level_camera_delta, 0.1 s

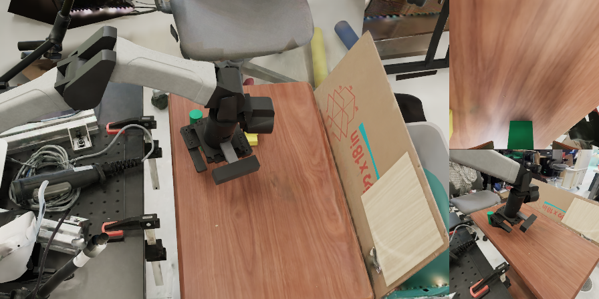R -42 974 919, -13 94 31, -91 1 -41, 70. Camera 1009, 0 74 67, 100 0 0

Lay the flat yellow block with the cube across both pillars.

R504477501501500496504
